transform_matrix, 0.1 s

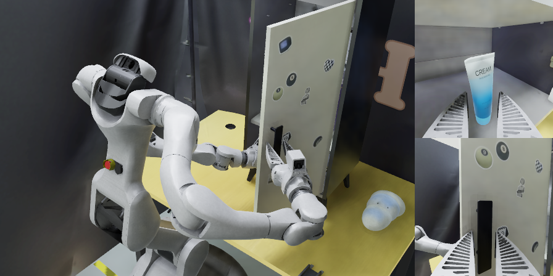R 248 -369 522, 65 76 0, 76 -65 0, 45. L 628 -230 176, 83 -45 -32, -48 -88 -1, 64. Camera -846 -997 1404, 63 53 -56, 64 -77 0
right matrix: -0.002 0.757 0.654 0.248 0.000 -0.654 0.757 -0.369 1.000 0.002 0.001 0.522; gripper: 0.045
left matrix: 0.275 -0.480 0.833 0.628 -0.158 -0.877 -0.453 -0.230 0.948 -0.007 -0.317 0.176; gripper: 0.064

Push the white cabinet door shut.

right matrix: -0.003 0.757 0.654 0.248 0.000 -0.654 0.757 -0.369 1.000 0.002 0.002 0.522; gripper: 0.046
left matrix: 0.275 -0.481 0.833 0.601 -0.159 -0.877 -0.454 -0.215 0.948 -0.008 -0.317 0.178; gripper: 0.066
